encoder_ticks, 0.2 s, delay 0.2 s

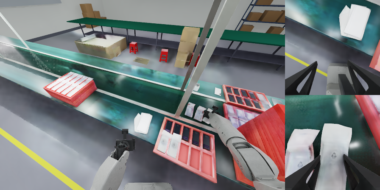R joints -30 -29 13 30 -48 -22 -15, 681 -626 18, 49 -38 -78, -60 -80 2, 60. L joints -21 20 -18 -117 48 51 -45, 396 174 124, 51 3 -86, 4 -100 0, 83. Torso joints -167. Base. Camera 157 59 883, 69 0 -72, 0 -100 0
1710,1724,2195,2388,1502,1798,1874,60,1812,2274,1845,715,2595,2625,1535,83,-167,0,0,2048

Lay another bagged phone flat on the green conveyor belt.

1685,1733,2202,2343,1509,1818,1892,26,1812,2165,1926,745,2639,2653,1422,82,-167,0,0,2048
